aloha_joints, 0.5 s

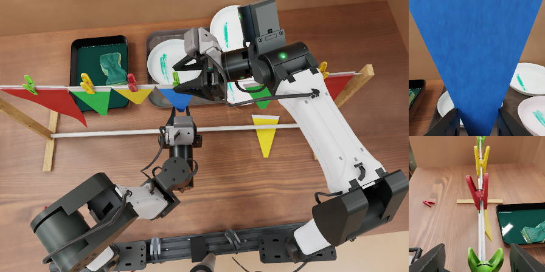R joints 20 100 98 -44 -63 -43, 346 30 343, 0 95 -32, 100 0 -1, 47. L joints -51 103 27 78 -50 4, 341 39 189, 100 -1 2, -1 -100 -3, 29. Camera 50 -6 853, 32 -2 -95, -5 -100 0
[-0.884, 1.789, 0.468, 1.357, -0.875, 0.074, 0.30, 0.343, 1.752, 1.705, -0.767, -1.097, -0.754, 0.50]

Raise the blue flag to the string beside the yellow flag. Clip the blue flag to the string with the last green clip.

[-0.896, 1.776, 0.456, 1.357, -0.888, 0.075, 0.57, 0.330, 1.776, 1.820, -0.873, -1.097, -0.774, 0.51]
